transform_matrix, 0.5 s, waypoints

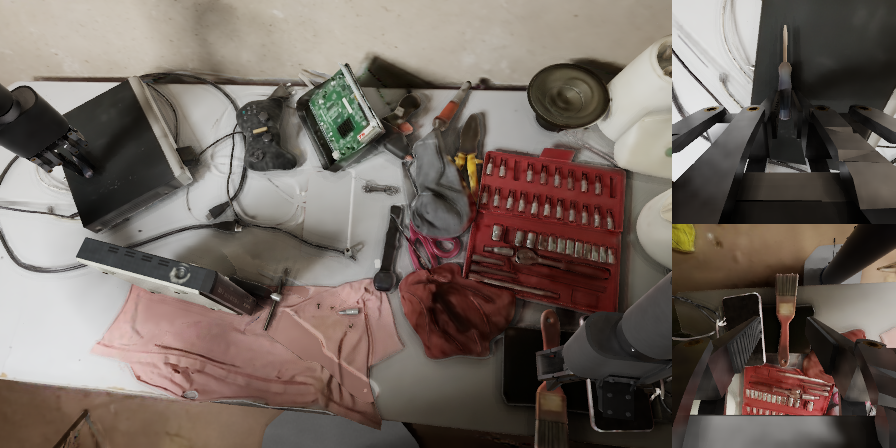R 325 -347 133, -19 -9 -98, 2 100 -10, 50. L 618 455 78, 7 11 -99, 74 -68 -2, 13. Camera 301 -100 734, 34 12 -93, 10 -99 -9
right matrix: -0.982 0.018 -0.189 0.325 0.036 0.995 -0.093 -0.347 0.187 -0.098 -0.978 0.133; gripper: 0.050
left matrix: 0.672 0.737 0.071 0.618 0.729 -0.675 0.110 0.455 0.129 -0.022 -0.991 0.078; gripper: 0.013

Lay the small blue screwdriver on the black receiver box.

right matrix: -0.982 0.018 -0.189 0.325 0.036 0.995 -0.093 -0.347 0.186 -0.098 -0.978 0.133; gripper: 0.052
left matrix: 0.671 0.738 0.068 0.618 0.731 -0.674 0.110 0.459 0.127 -0.024 -0.992 0.070; gripper: 0.033
